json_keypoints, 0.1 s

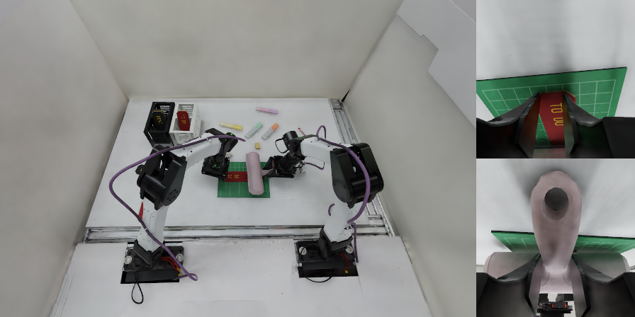R 316 -129 28, 1 38 -93, -100 -3 -2, 30. L 313 62 22, 1 16 -99, 98 -18 -2, 24. Camera -110 19 852, 52 -3 -85, -4 -100 0
{"right": {"points": [314.0, -174.0, 139.1, 340.3, -127.9, 28.6, 290.8, -129.2, 27.4]}, "left": {"points": [312.2, 42.5, 140.5, 335.2, 58.1, 21.7, 291.7, 66.2, 22.6]}}

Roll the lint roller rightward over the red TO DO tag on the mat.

{"right": {"points": [307.9, -214.2, 132.2, 316.2, -178.5, 17.5, 296.2, -179.0, 17.6]}, "left": {"points": [313.1, 43.0, 122.2, 335.9, 60.8, 3.6, 292.5, 68.9, 4.7]}}
